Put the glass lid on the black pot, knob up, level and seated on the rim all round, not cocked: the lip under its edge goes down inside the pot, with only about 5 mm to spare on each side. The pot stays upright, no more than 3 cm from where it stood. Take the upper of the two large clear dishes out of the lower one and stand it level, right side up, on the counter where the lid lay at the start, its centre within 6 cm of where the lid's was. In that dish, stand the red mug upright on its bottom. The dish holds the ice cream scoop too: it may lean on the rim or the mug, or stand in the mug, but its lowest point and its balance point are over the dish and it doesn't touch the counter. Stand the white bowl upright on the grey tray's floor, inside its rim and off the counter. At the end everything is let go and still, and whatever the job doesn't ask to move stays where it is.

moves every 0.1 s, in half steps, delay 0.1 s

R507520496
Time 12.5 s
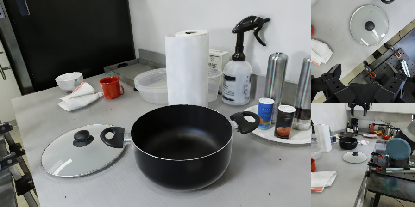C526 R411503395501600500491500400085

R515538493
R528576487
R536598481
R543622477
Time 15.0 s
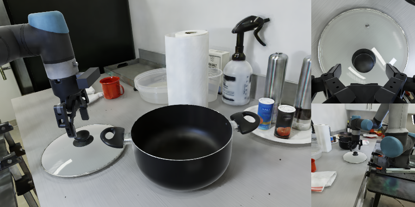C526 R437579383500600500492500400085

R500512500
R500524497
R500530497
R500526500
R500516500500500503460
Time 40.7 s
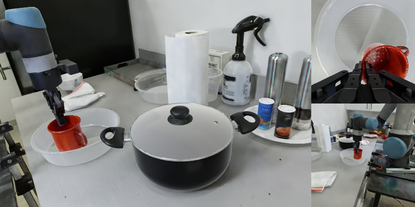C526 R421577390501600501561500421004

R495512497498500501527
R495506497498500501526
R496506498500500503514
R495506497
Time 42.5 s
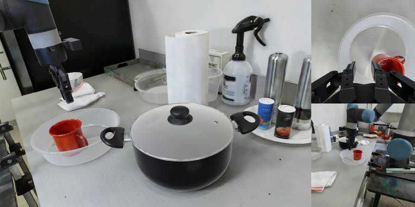C526 R426563407507600504558499419031

R546500646512508483500
R546500646512508483500
R546502646512508483500
R547500645510508484500
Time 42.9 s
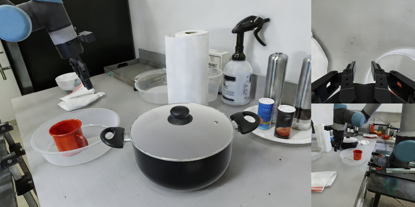C526 R434564433518598510553499415031

R547502645510508484500
R547500645510508484500
R546504646510510481500
R546506644510510481500
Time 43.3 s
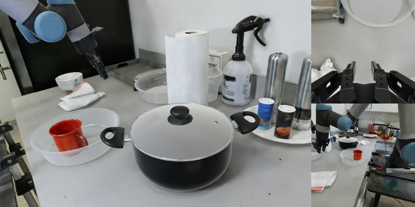C526 R443564459528595515549499413031

R551526637510508484500
R556546627510506487500
R555578592506504492500
R553596560
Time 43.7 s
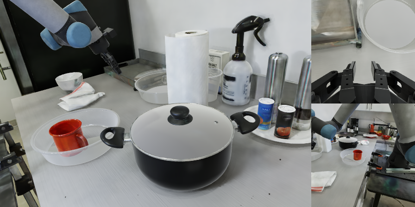C526 R452570483538591519544500410031

R540586529
R531564521
R515530509
R508512506
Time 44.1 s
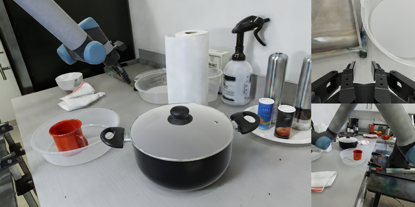C526 R459585489539590519543500410031

R503498503
R503498503
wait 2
R512516508
R523534512
R526540512
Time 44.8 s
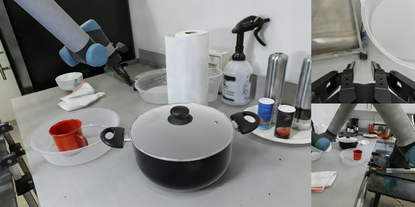C526 R460587490539590519544500410031

R520532509
R514524507
R512524505
R508514504500502500469
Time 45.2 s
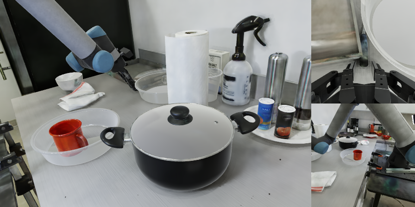C526 R464593491539590519543500410031

R504506502500502500469
R501500502500500500472
R500500500500500500485
R500500500500500500485
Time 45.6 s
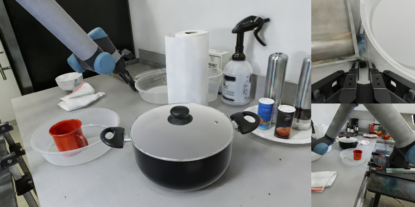C526 R465594492539590519543500410015

R500500500500500500485
hold
hold
hold
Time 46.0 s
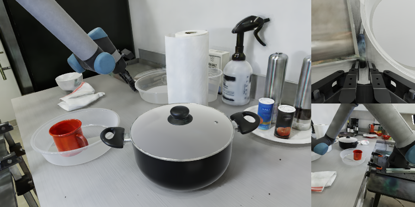C526 R465594492539590519543500410015

hold
R502486499500494500490
R502472496500486500490
R502462496500482500490
R502458499500482500490
R502458499502488499490
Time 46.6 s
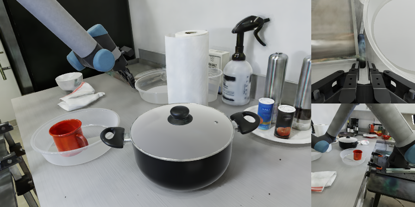C526 R465590491537590522550500414015

R502456499502494499490
R500472497
R500484500
R500494500
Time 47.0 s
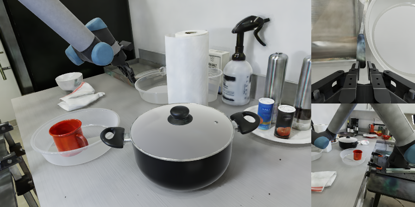C526 R465585491537590524554500416015

R500494500
R500492500
R500492500
R500496500
hold
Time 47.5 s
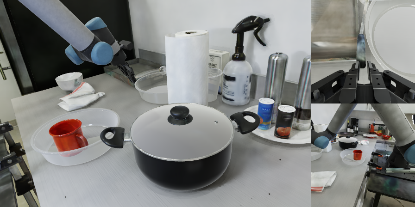C526 R465584491537590524554500416015

hold
R495486507500496500490
R490472513500494500490
R480444514
R475426508500502500490
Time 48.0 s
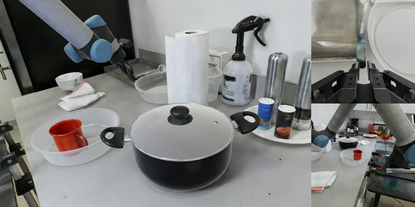C526 R464581492536590524555500417015

R450418471500514500490
R428424435498526501490
R410446401498538504490
R409464391498544507490
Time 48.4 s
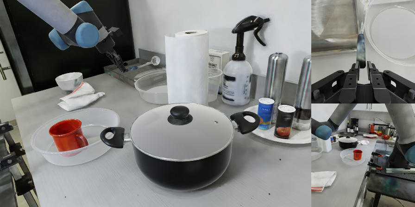C526 R454567485538590520546500411015

R407480382499548508490
R408480379499548508490
R408482379499548508490
R408482379499548508490
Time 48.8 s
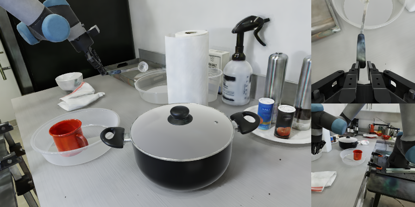C526 R439563466538592509521501402015

R407482382498548507490
R408482379498548507490
R411490379499550508490
R411498377502552512490
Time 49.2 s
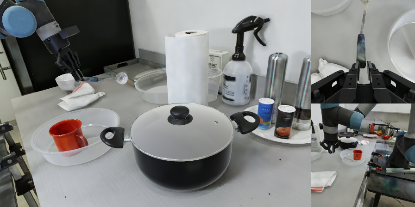C526 R422560444534594497491500400015

R422526380509548529490
R433548387516542544490
R459564422519528544490
R479564455515518534490
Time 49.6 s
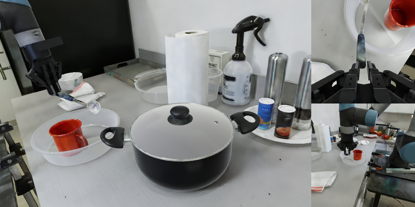C526 R406565420512599495459500409015

R496552485507506518490
R499540493502502509490
R499520498500500500520
R499510498500500500520
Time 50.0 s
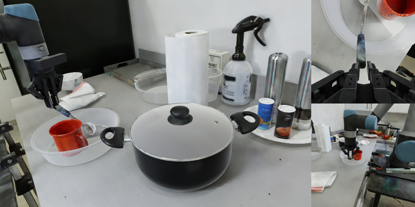C526 R404573416501600499454500411015

R497502500500500500520
R500502500500500503511
hold
hold
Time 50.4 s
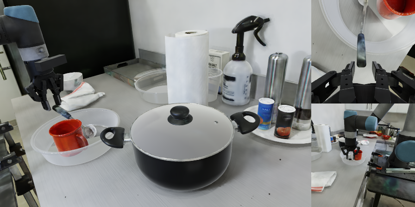C526 R404574416501600500454500411035

hold
hold
R500474500
R500448500
R490426529499486498500
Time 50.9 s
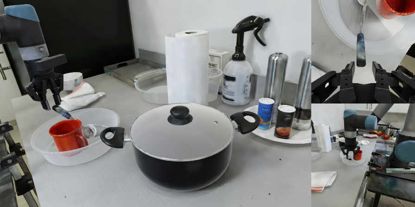C526 R404572416500600499454499411035

R480426558497474497500
R463454603495452497500
R454484626493440498500
R445506644492430499500
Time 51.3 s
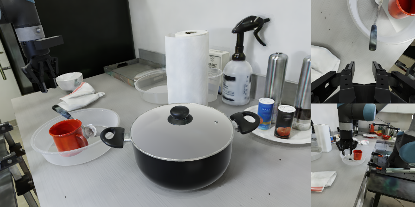C526 R399561428502600497472498404035

R447506643493430498500
R447506643492430496500
R447506643492432496500
R445506644490432498500
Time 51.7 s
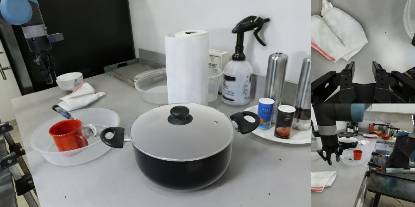C526 R390563455505600494517493402035

R445508644490432498500
R445508644490430498500
R445508644492430499500
R447508643492430499500
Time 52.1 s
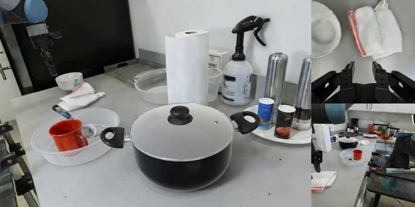C526 R380564482510599491557487419035

R445510644492432496500
R449520633493444498505
R451532623493456498505
R466538591497476500500
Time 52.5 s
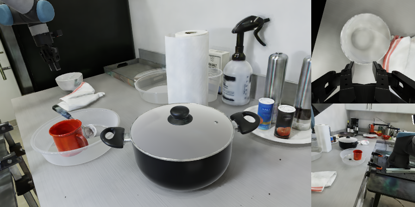C526 R370566507515599492584483448038

R474538566499490498500
R489524527
R495512512
R499502498
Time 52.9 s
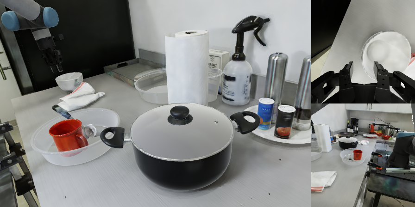C526 R366571518516598492587482455040

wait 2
R502514506
R505528512
R505538509
R505538503
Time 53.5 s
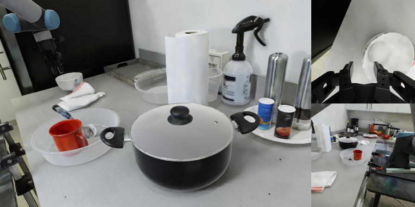C526 R366575519516598492587482455040

R507536499
R507536496
R506524495498500501460
R505512496498500501460
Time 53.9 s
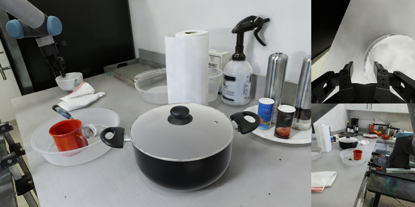C526 R367580519516598492587482455039

R503504497498500501463
R502502499500500500478
R502502499500500500492
R502504499500500500494
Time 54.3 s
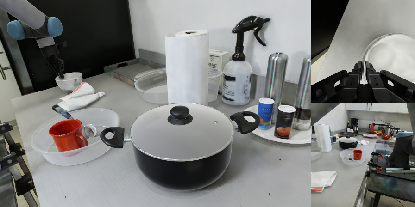C526 R367581519516598492587483455007

R502504499498500501494
R502504499498500501494
R500504497
R500504497
R500504497
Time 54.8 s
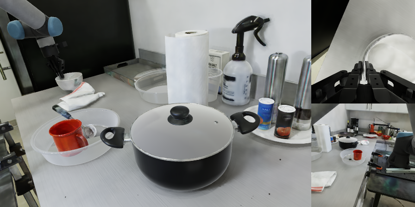C526 R367581519515598492588483455007

R500504497
R500490497
R500476497
R500466497
R501464502
R503472503
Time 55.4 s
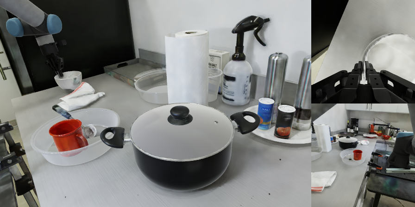C526 R367578519515598491588482455006

R502482506
R503488503
R503488503
R503490503
R501490504
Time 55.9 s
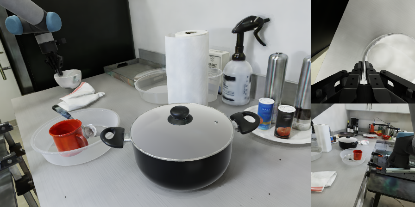C526 R367576519515598491588482455006

R503492503
R501494502
R501496502
hold
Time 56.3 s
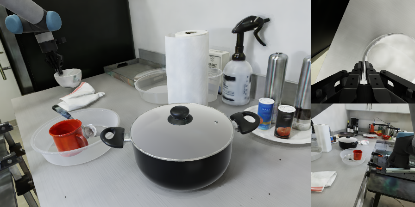C526 R367575519515598491588483455006

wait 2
R508478504
R516456507
R551436518502498499494
R580434527502494499494
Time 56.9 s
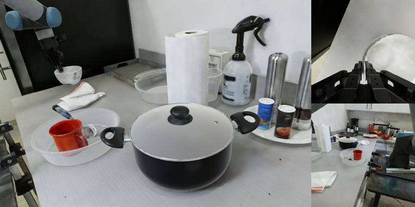C526 R370570520515598492588483455006

R616456537502488499494
R631482539500484500494
R640504540498482501494
R640508540497482500494
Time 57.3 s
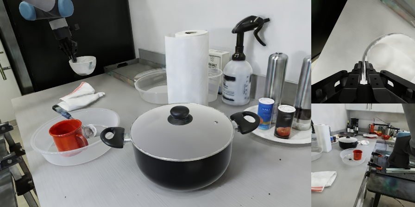C526 R390562527516599494591483462006

R640510540497482500494
R640512540499482498494
R640512540498482501494
R637514540498482501494
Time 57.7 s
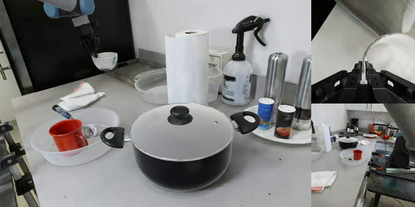C526 R412562534517598495594482471006

R638514539498482501494
R637516540498482501494
R615546532498486501494
R590578527498490501494
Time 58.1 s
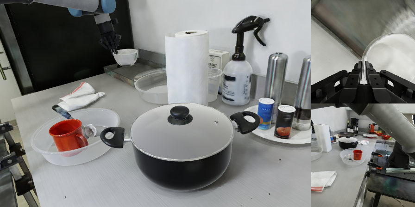C526 R441562542517598498597483483006

R550590513
R526578507
R507560499
R503548497
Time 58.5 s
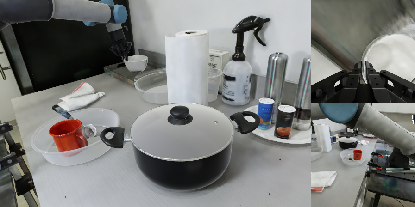C526 R450574545517598498598483486006

R500532497497500500529
R499524496497500500529
R497518497498500501528
R497518497498498501516
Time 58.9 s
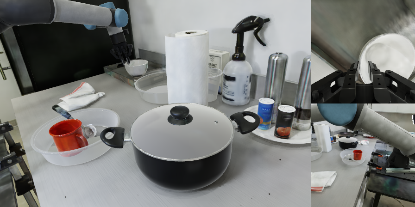C526 R451577545518598498597482486019

R499514498
R500514497
R499510498
R499508498
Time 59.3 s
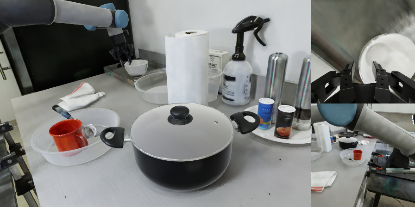C526 R450578545518598498598482487035

R499506498
R499506498
R499504498
hold
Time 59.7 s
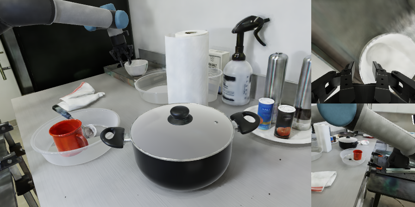C526 R450579545517598498598482487035

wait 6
R496476501
R491450502
R479404494500502500506
R469374487502502499506
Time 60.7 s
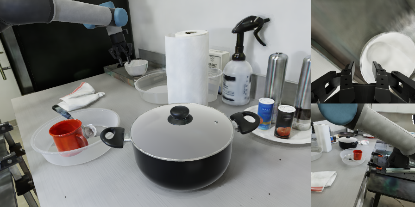C526 R449575545517599497598483487036

R454370460502500499536
R446384438502500499531
R453414440502500499540
R466432456503500497530
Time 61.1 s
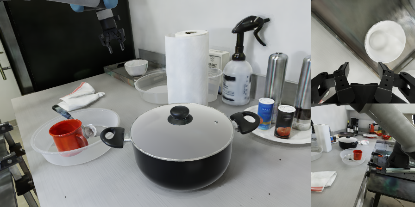C526 R441556536517599497598483487061

R483462480502500499518
R492476491502500499506
R500486503
R500490503
